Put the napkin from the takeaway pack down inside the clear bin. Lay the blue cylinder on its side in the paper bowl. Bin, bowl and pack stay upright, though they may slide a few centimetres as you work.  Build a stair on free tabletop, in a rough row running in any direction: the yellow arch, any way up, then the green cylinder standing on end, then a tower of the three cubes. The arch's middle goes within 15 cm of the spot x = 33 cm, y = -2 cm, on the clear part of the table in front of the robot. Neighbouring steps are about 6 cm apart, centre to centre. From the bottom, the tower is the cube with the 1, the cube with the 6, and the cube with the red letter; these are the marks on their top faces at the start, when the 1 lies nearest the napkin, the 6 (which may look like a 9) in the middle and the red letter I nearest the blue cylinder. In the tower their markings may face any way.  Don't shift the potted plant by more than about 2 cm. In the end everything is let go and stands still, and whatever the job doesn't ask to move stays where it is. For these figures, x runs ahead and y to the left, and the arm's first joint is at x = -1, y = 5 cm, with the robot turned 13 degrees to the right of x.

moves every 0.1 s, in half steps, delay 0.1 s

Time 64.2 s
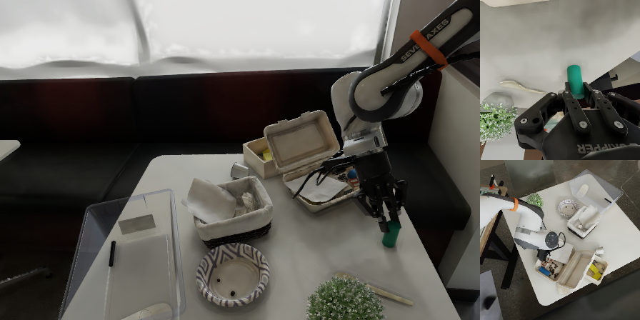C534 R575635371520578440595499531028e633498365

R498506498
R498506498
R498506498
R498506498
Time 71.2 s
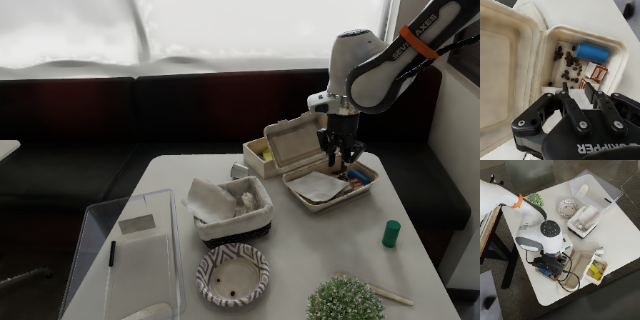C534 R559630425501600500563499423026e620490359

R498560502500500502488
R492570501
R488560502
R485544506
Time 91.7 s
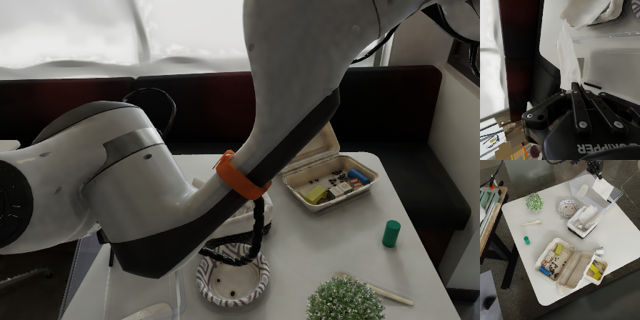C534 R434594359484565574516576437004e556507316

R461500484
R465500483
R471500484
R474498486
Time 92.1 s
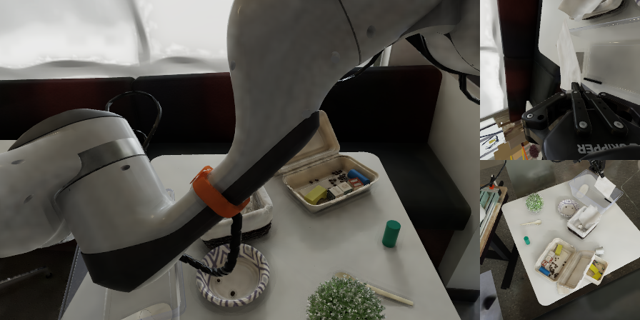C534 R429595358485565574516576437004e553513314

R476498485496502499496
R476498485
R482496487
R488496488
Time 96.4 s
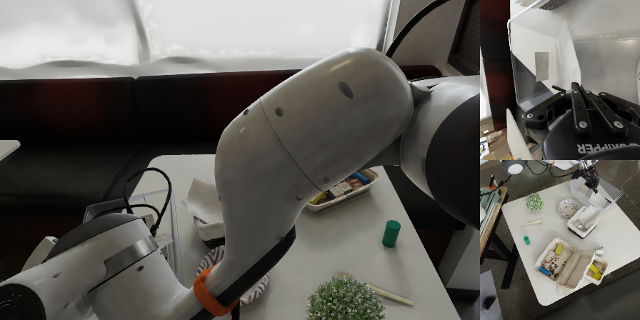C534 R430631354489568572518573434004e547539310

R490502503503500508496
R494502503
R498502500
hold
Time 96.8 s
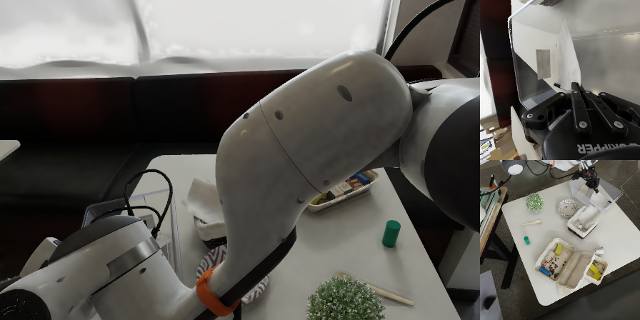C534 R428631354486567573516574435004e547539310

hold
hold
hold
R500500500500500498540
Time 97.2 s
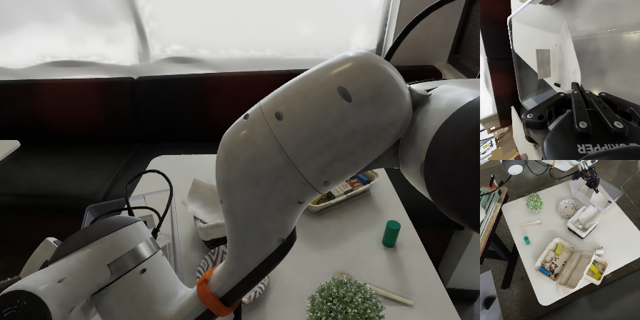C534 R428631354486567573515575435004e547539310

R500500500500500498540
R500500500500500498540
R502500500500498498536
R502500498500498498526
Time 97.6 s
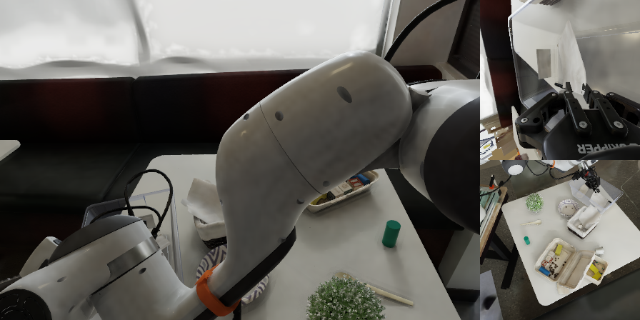C534 R428631355486567573515575435034e547539310

R502500498500498498517
R507478477498498498507
R509458454
R514430445487496494500
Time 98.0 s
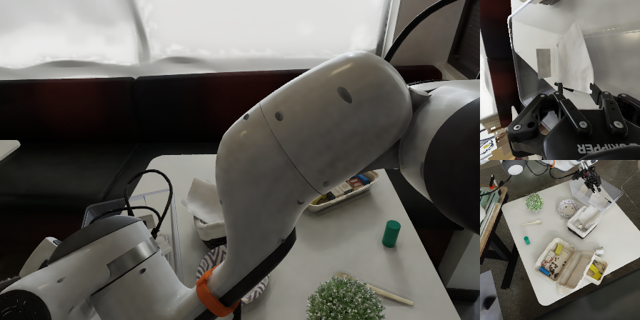C534 R428630353485567573515574435051e547537310

R520406442476494491500
R526394460463492485500
R533392479454492479500
R548400499448488477500
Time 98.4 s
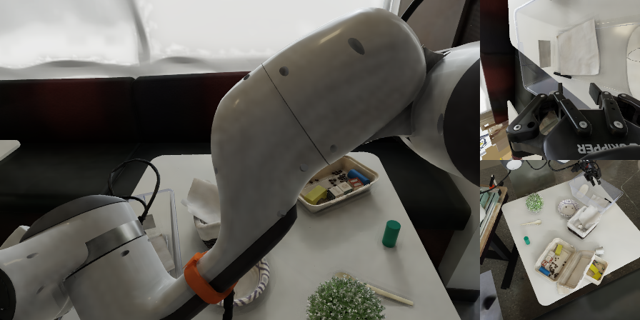C534 R425618346484576563520565427051e549529312

R560410507446486476500
R582438518456484478500
R599460524465484483500
R611478524474484486500
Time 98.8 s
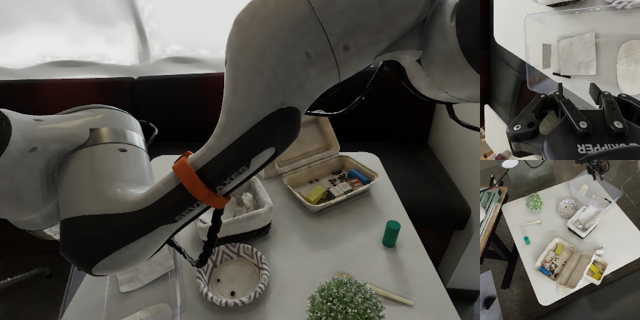C534 R431606352488589544529546416051e554517323

R594490508480486489500
R598492509484488490500
R601492511487488492500e566408533
R610490518487486492500e571404530
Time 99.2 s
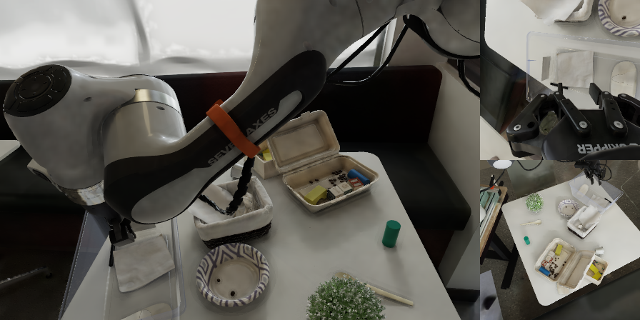C534 R440606357489592537535538414051e562508331

R595488514489490492500
R601486523491490491500
R605486527491490493500
R612488530489488494500
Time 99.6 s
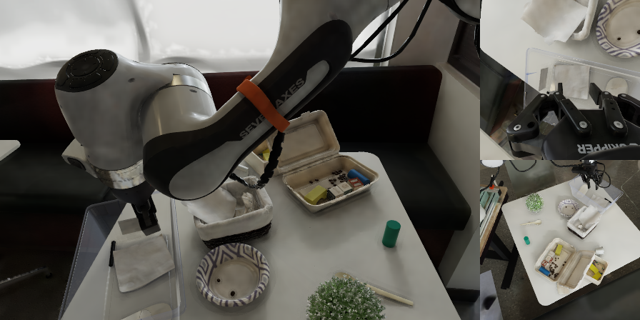C534 R450607362490594532540533415051e568501336

R596488520491492493500
R598488520491490493500
R598486518489490494500
R604486519487488494500
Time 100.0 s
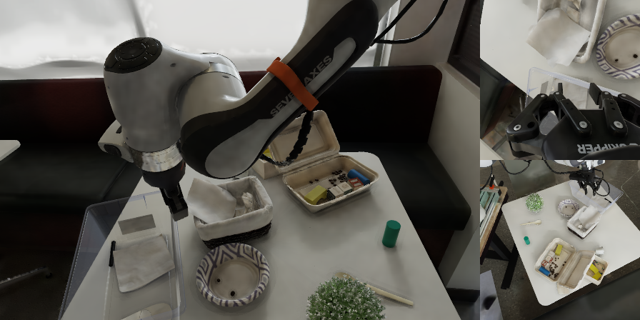C534 R461607369491595529545530416051e576496340

R589486513489490496500
R593486516489490496500
R595488516489490496500
R602488519489488494500
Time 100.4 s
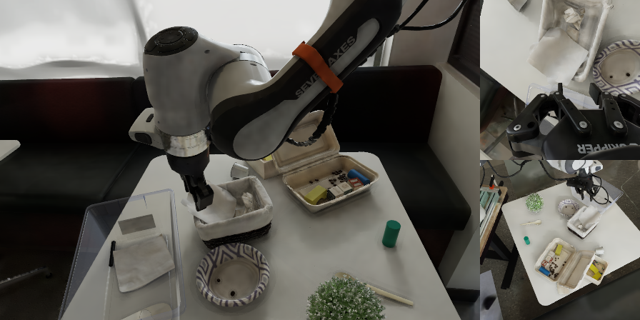C534 R472607375492597524549525417051e583492343

R587486511491492495500
R589486515489492496500
R591486517489490496500
R598486522487488496500e559450489
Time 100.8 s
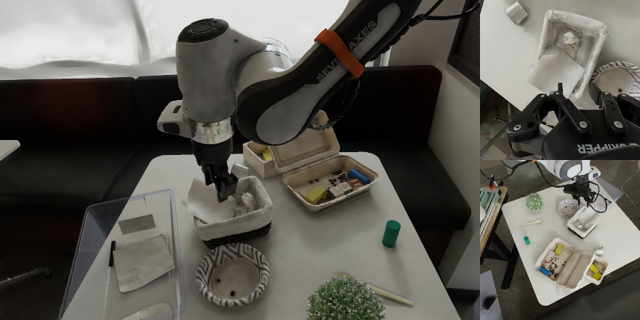C534 R481607381493598521553521418051e588489346

R583486514491490497500e548454485
R585486516491492497500
R589486517491490495500
R598488522489490496500
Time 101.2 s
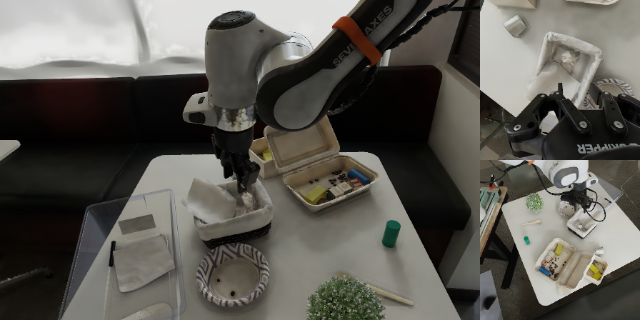C534 R492608387494599516557516420051e596486347

R581486514491492497500
R583488516491492497500
R585488516490490498500
R592488519489488496500
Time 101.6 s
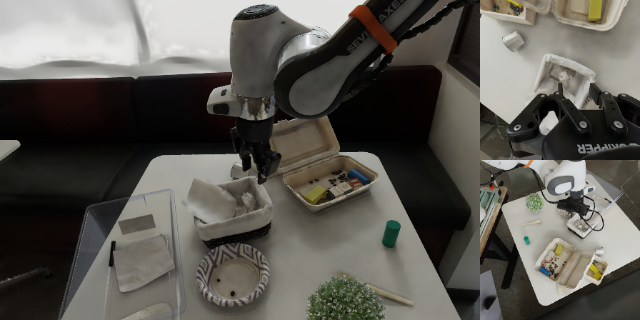C534 R503608393496599512561512422051e602484349

R575486513491492497500
R579488514491492497500
R583490514491490495500
R592492519489490494500
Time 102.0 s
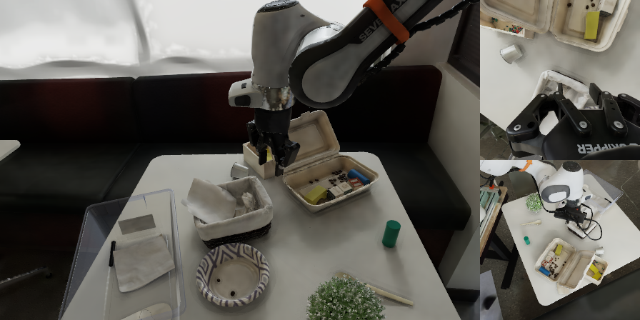C534 R512608399496600509564509424051e607483350

R576490511491492495500
R578502510491492495500e528478486
R580512508491492493500e525484490
R587522511489492494500
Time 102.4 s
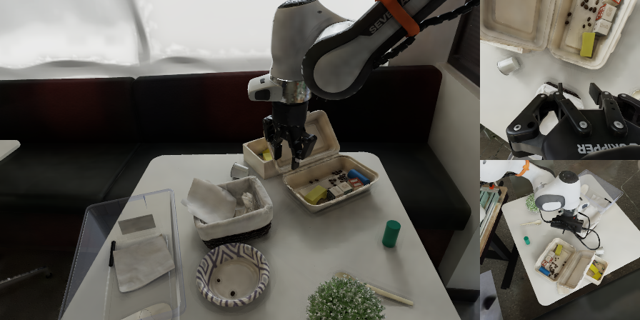C534 R523610405497600505568505427051e612483351

R572516507491494495500
R566532506493496495500
R557550504493496497500
R551566502493496497500
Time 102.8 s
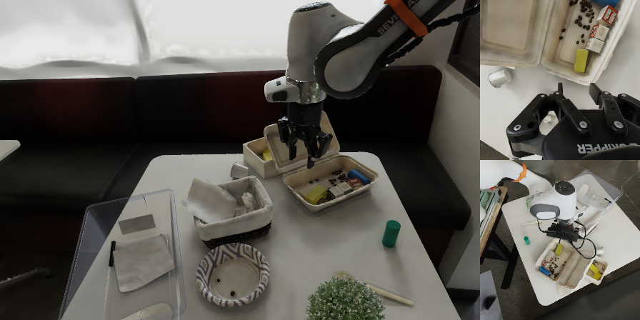C534 R532614409500600502569502428051e615484353

R539558502494496499500
R529558502
R519552503
R513546504
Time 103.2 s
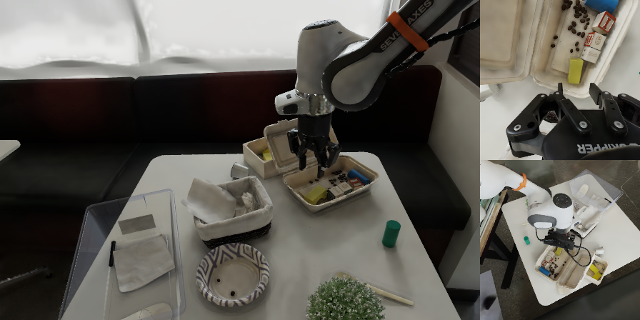C534 R538623410501600499570499428051e616487356

R511540504
R507532505
R505526505
R503520506
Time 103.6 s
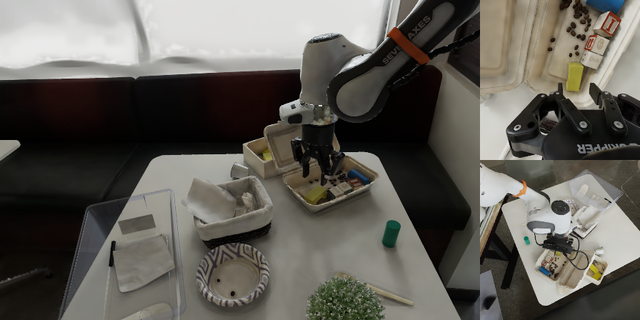C534 R540628410501600499570498429051e616490359

R501518506
R501518506
R501520506
R501514504
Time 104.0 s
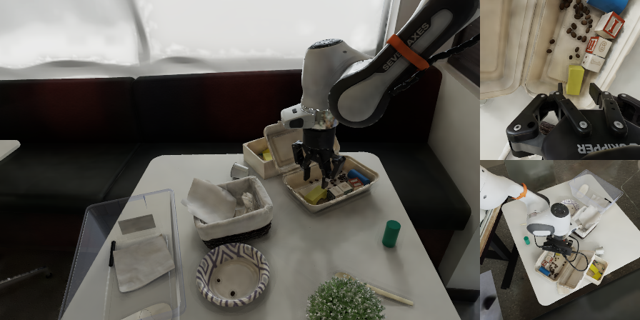C534 R541631411501600499571498429051e616491360

R499510504e490500498
R499504504
hold
hold
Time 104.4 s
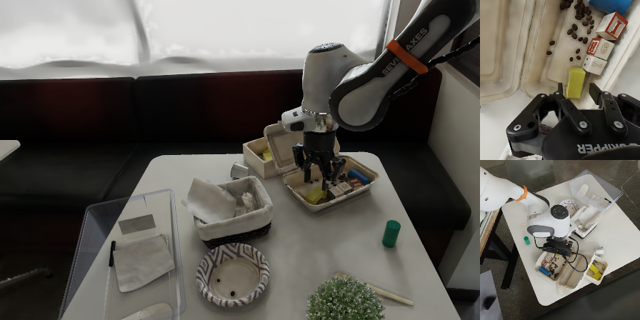C534 R541632411501600499571499429051e615492360

hold
hold
hold
R502496498
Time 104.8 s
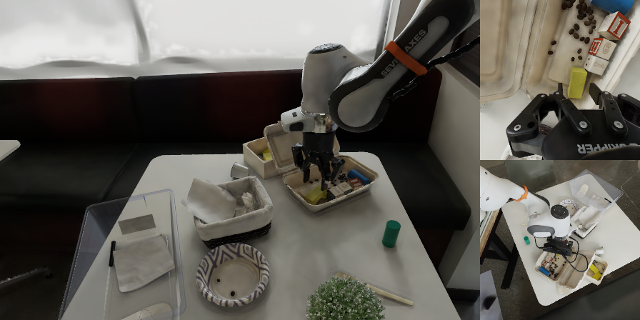C534 R541633411500600500571500429051e614492360

R502496498
R502494498
R502494498
R502494498
R502496498
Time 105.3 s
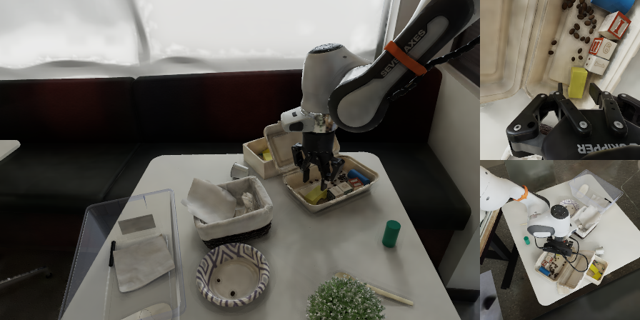C534 R540632412500600500570500429051e614492360

R503498495
R503500495
R505502495
R505502495
R503500495
R503500495
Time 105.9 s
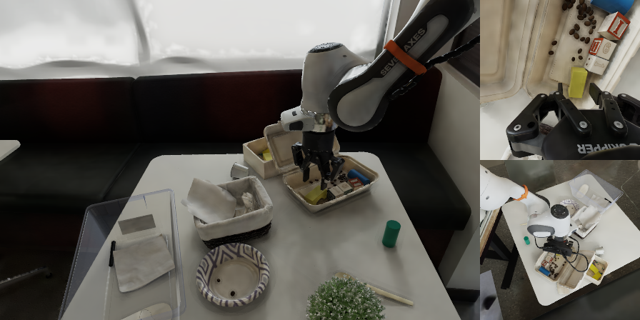C534 R540632411500600500570500429051e614492360

hold
hold
hold
hold
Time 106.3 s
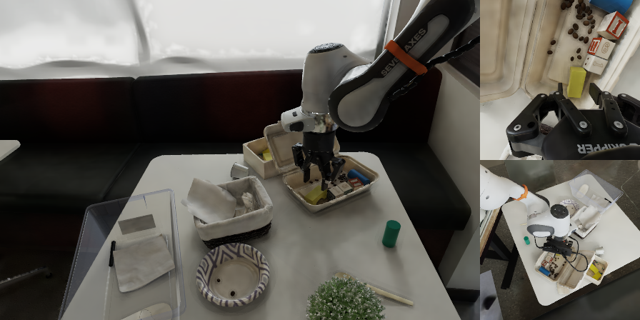C534 R541632411501600500571499429051e614492360

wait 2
R500512498500508500500
R500522498500516500500
R498528498500522502500
R493526497500520502500
R490528498500514502500
R486528498500510502500
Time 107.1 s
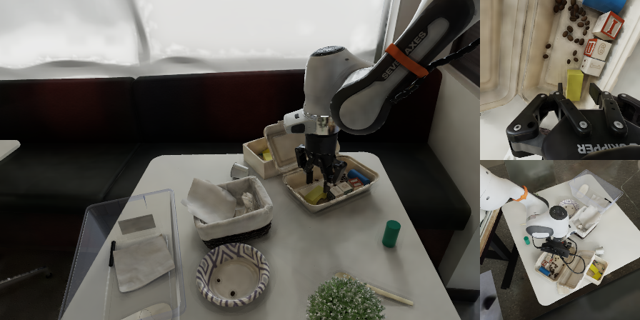C534 R543634411502600500566499425051e613492360

R484530500500508502500
R484534500501506504500
R484536502501506504500
R484532504501506504500
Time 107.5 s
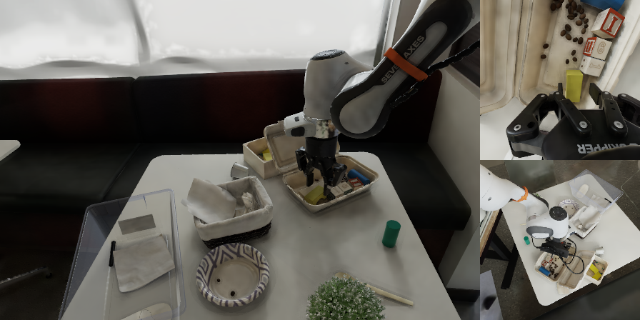C534 R543636410501600499565499424051e613492360

R484528504
R485522506
R483518507
R483518507
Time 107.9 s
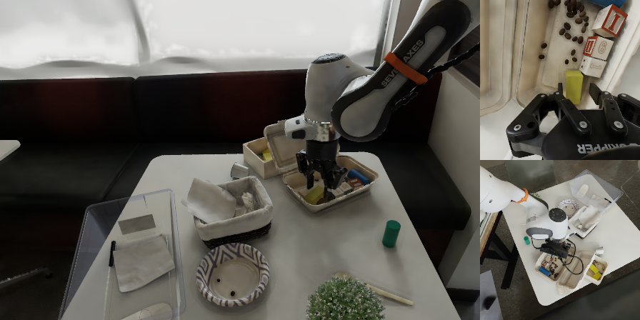C534 R543637410501600499565498424051e612493361

R483518507
R485516508
R489514510
R494508511
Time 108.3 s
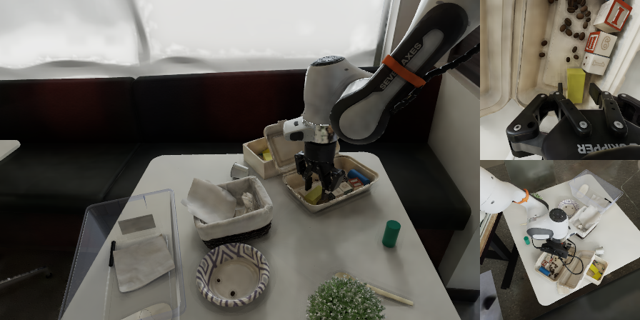C534 R541639410500600499563499423051e612495361

R497504509
R501500504
hold
R502496498
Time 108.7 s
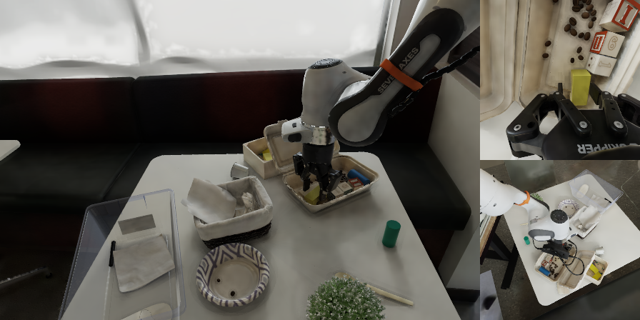C534 R540640411500600500563500422051e612496362

R502496498
R502496498
R502496498
R502496498
R502496498
R502496498
R502496498
R504496497
R504496497
R504496497
R504496497
R504496497
R504498497
R503498495
R503500495
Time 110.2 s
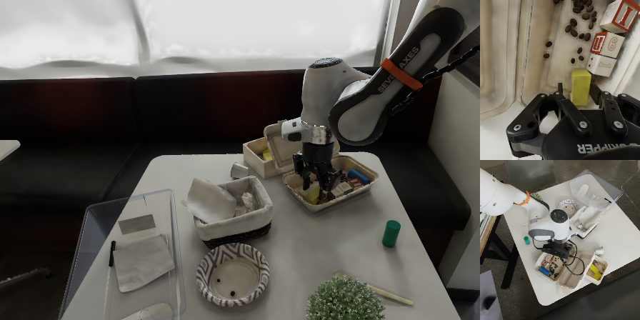C534 R540640411500600500563500423051e612496362

R501500496
hold
hold
hold
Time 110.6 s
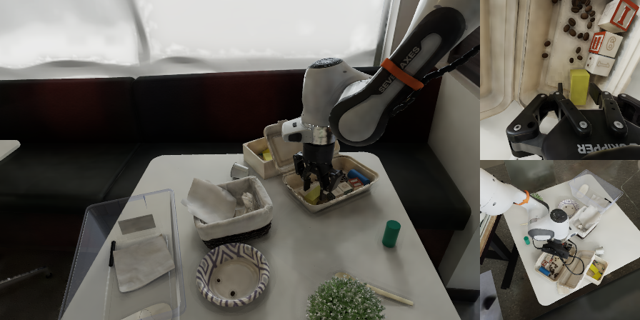C534 R541640411500600500563500423051e612496362

hold
R500500500500500500460
R500500500500500500460
R500500500500500500460
R500498500500500500462
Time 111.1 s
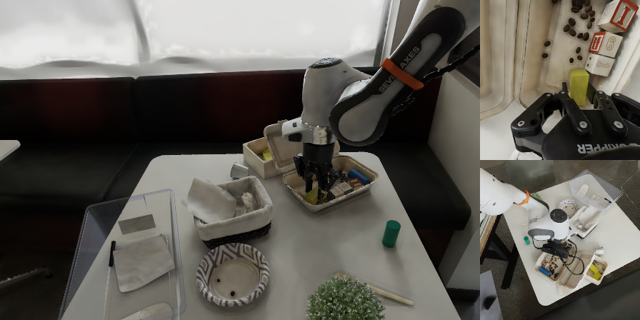C534 R541640411500600500563500423029e612496362

R500498500500500500471
R500498500500500500472
R500498500500500500472
hold
R500452500
R500406500
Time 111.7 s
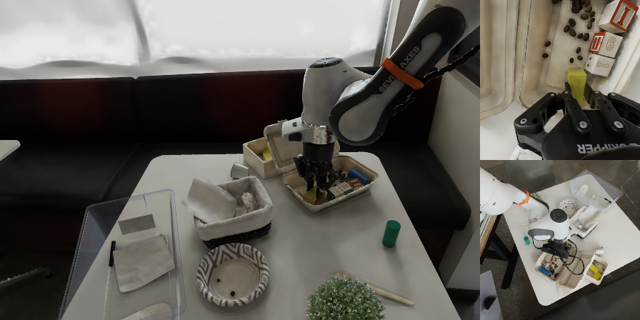C534 R540639411500600500563500423028e613494361

R510370486500494498490
R524352470498488498490
R544390443498478498490
R559436422497470496490
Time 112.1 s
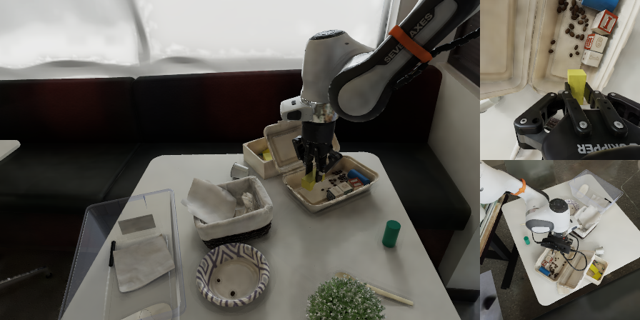C534 R540623410499600501565502424028e616486356

R567474409495466497490
R565494405496462499490
R555498409497462505490
R550496416499462506490
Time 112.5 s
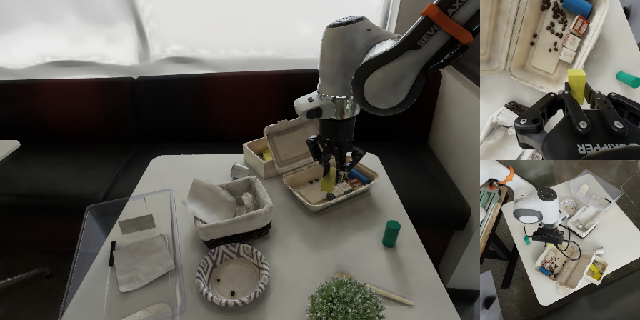C534 R550619396503600500578498438028e620476345

R550492418499462506490e507452428
R549488420501462504490e503450423
R547486422501462504490
R547484424503460504490
